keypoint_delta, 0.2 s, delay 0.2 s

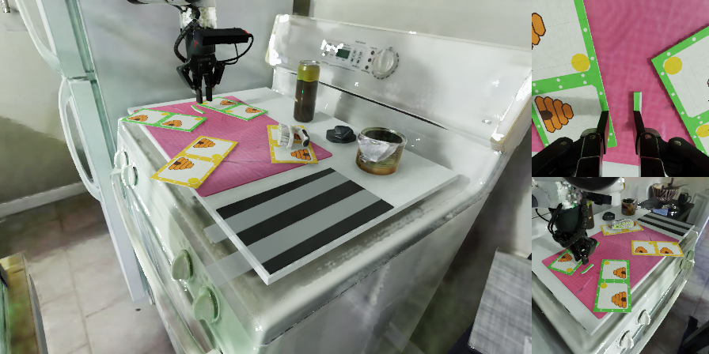R -157 257 798, 0 100 -1, -72 -1 -69, 27. Camera 348, 2 54 84, 100 -4 0

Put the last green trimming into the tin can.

R498500500501500503495499497
